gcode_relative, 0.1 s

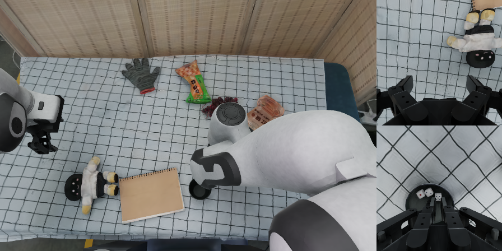R 402 -112 29, 0 -1 -100, -66 75 -1, 9. L 390 385 193, 0 0 -100, -100 -5 0, 85. Camera 154 -18 874, 38 1 -93, 4 -100 0

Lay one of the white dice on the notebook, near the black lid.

T1 G91 G1 X-1.5 Y0.1 Z6.8
T2 G91 G1 X0.0 Y0.0 Z0.0 A0.0 B0.0 C0.0 S85.0
